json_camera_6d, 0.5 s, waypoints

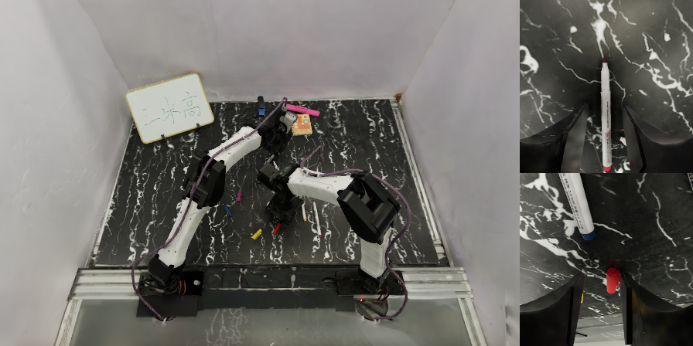R 61 163 991, 1 50 87, 84 47 -28, 38. L 65 -91 1134, 36 3 93, 80 51 -32, 36. Camera 954, -3 -51 -86
{"right": {"position": [0.061, 0.163, 0.991], "rotation": [0.543, -0.733, 0.411, 0.840, 0.466, -0.279], "gripper": 0.038}, "left": {"position": [0.065, -0.091, 1.134], "rotation": [0.484, -0.860, -0.165, 0.796, 0.510, -0.324], "gripper": 0.036}}

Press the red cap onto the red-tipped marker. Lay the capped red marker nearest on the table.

{"right": {"position": [0.069, 0.172, 0.995], "rotation": [0.542, -0.732, 0.412, 0.839, 0.449, -0.307], "gripper": 0.038}, "left": {"position": [0.062, -0.083, 1.138], "rotation": [0.488, -0.862, -0.133, 0.801, 0.504, -0.323], "gripper": 0.036}}
